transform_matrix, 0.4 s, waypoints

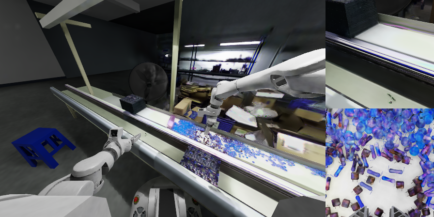R 427 -325 167, 0 0 -100, 94 -34 0, 22. L 311 239 256, 89 0 -46, 0 -100 0, 119. Base. Camera -117 26 709, 86 0 -51, 0 -100 0
right matrix: 0.345 0.939 0.003 0.427 0.939 -0.345 0.005 -0.325 0.006 0.002 -1.000 0.167; gripper: 0.022
left matrix: 0.457 0.002 0.890 0.311 0.001 -1.000 0.002 0.239 0.890 0.000 -0.457 0.256; gripper: 0.119
base: 0.000 0.000 0.000

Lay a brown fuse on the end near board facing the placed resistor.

right matrix: 0.575 0.818 0.009 0.431 0.818 -0.575 0.007 -0.325 0.011 0.004 -1.000 0.163; gripper: 0.024
left matrix: 0.458 0.002 0.889 0.311 -0.001 -1.000 0.003 0.239 0.889 -0.002 -0.458 0.256
